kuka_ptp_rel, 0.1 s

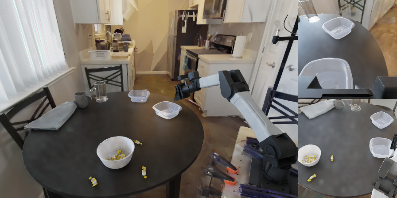R joints -41 153 128 -9 -25 -11, 549 -389 99, 84 -17 -51, -24 -97 -8, 38. Camera 134 573 560, 52 -75 -41, -83 -56 0

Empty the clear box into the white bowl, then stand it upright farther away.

PTP_REL {A1 -0.01, A2 0.32, A3 0.68, A4 -0.25, A5 0.13, A6 0.07}
GRIP(38.0)
